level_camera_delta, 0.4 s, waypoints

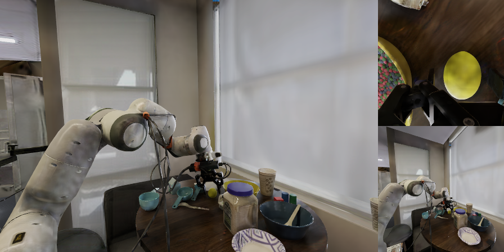R 112 404 911, 19 98 -7, -92 20 33, 72. Camera 427, 0 7 100, 100 2 0

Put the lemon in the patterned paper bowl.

R502499501500500500496
